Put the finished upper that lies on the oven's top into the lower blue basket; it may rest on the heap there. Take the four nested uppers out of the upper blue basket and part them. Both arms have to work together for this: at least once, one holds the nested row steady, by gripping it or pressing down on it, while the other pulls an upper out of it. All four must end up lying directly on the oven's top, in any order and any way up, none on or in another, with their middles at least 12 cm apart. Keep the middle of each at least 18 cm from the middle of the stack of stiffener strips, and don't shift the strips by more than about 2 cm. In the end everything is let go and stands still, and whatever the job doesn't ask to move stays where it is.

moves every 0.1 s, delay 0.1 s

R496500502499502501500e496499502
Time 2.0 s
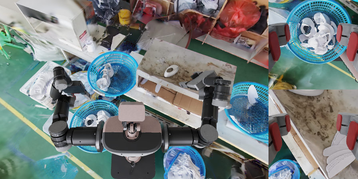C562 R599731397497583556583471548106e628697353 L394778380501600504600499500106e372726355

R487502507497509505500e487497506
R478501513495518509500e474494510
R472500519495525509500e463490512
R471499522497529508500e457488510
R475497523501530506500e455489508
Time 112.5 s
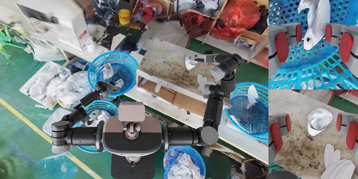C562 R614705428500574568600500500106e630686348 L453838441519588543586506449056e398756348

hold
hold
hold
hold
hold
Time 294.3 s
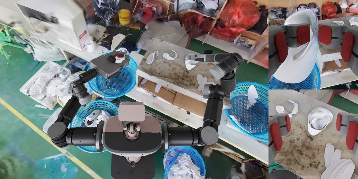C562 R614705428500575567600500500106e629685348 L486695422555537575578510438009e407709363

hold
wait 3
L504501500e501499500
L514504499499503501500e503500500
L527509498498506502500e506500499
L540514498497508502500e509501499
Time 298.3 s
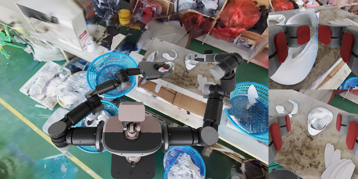C562 R614705428500575567600500500106e629685348 L570733423586537535540494408009e433713355

L500506500500500499539
L500502500500500499539e500507499
L500501500500500500511
hold
hold
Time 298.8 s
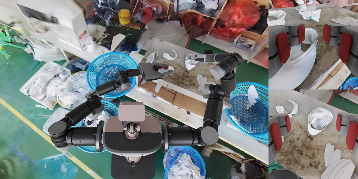C562 R614705428500575567600500500106e629685348 L570737423586537535540494409044e433716355

hold
hold
hold
hold
hold
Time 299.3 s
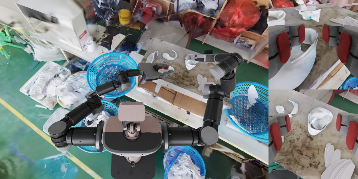C562 R614705428500575567600500500106e629685348 L570736423586537535540494409044e433716355

hold
hold
hold
hold
hold
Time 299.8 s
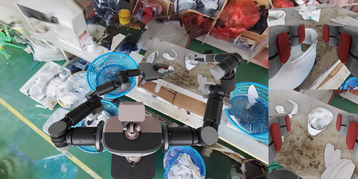C562 R614705428500575567600500500106e629685348 L570736423586537535540494409044e433716355

hold
hold
hold
hold
hold
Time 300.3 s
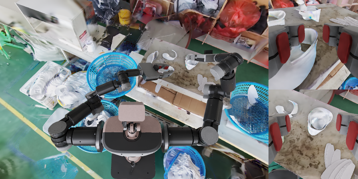C562 R614705428500575567600500500106e629685348 L570736423586537535540494409045e433716355

hold
hold
hold
hold
hold
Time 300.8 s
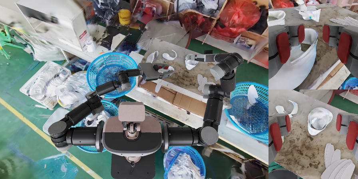C562 R614705428500575567600500500106e629685348 L570736423586537535540494409045e433716355

hold
hold
hold
hold
hold
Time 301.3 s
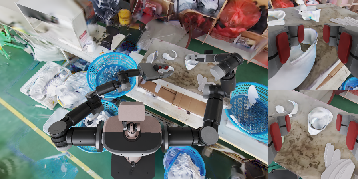C562 R614705428500575567600500500106e629685348 L570736423586537535540494409046e433716355

hold
hold
hold
hold
hold
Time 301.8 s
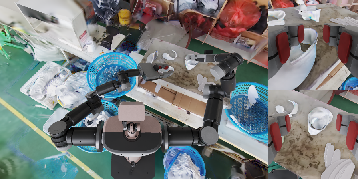C562 R614705428500575567600500500106e629685348 L570736423586537535540494409046e433716355

hold
hold
hold
hold
hold
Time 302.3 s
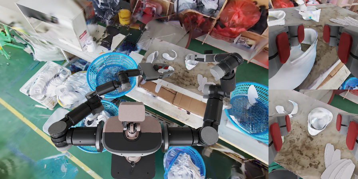C562 R614705428500575567600500500106e629685348 L570736423586537535540494409047e433716355

hold
hold
L498494499
L496489499
L496486499
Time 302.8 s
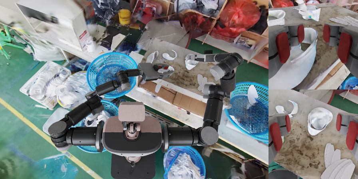C562 R614705428500575567600500500106e629685348 L569736423586538535540494409047e433716355

L496486498
L497491499
L496491499500500500527e501501499
L495489498500500500524e500501500
L495488497500500500507
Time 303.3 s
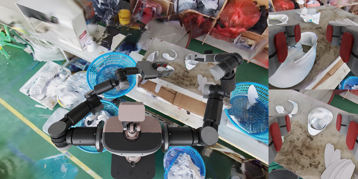C562 R614705428500575567600500500106e629685348 L567730422585538535541494409067e431714356

L494488497
L495490498
L494490499500500500539
L493489498500500500537
L492488497500499500512
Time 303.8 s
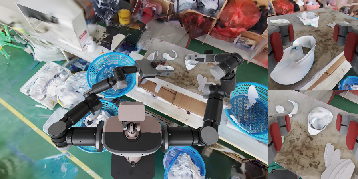C562 R614705428500575567600500500106e629685348 L564725421586538535540494409093e430713357

L492489497
L494490498
L497495499
hold
hold
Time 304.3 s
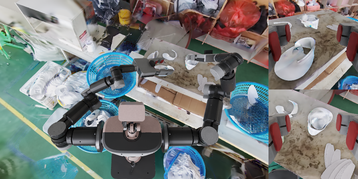C562 R614705428500575567600500500106e629685348 L561720420585538536541494409106e427711358

hold
L498499499e499500501
L492497497500500501500e496500502
L483494496500499503500e493499503
L475490496501497504500e491498503
L466486497503496505500e487499504
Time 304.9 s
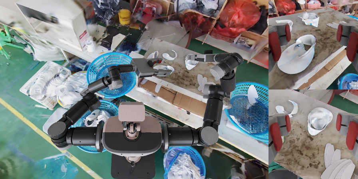C562 R614705428500575567600500500106e629685348 L556718418584541537542495410106e425711359

L457484498503495505500e485498505
L450481501503492504500e484498505
L442480504504490504500e483498505
L437476505506489503500e482497504
L433474506506487502500e482496504
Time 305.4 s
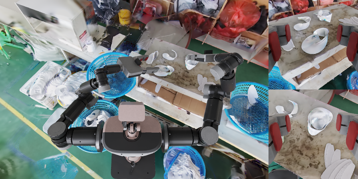C562 R614705428500575567600500500106e629685348 L529709419573545551555505417106e417710361

L433475506505487501500e484496503
L436476505505487499500e485497502
L441479504504488498500e486497502
L451483502504490498500e488497501
L463487502503493498500e491498501
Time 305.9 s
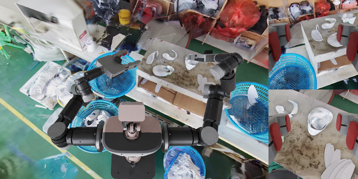C562 R614705428500575567600500500106e629685348 L494697421558540571573511433106e409709362

L478493501502496499500e495499500
L493497500e499499500
hold
hold
hold
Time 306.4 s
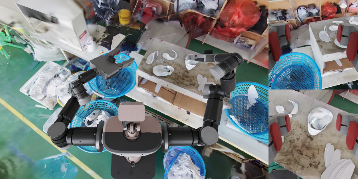C562 R614705428500575567600500500106e629685348 L486694422555537575577512438106e406709363

hold
hold
hold
hold
hold
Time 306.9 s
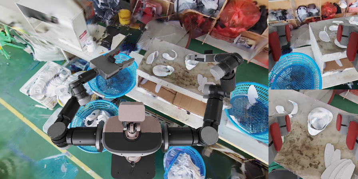C562 R614705428500575567600500500106e629685348 L486694422555537575577512438106e406709363

hold
hold
hold
hold
hold
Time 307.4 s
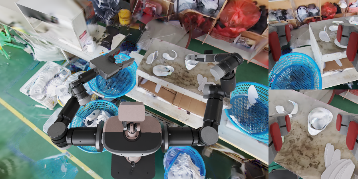C562 R614705428500575567600500500106e629685348 L486694422555537575577512438106e406709363

done
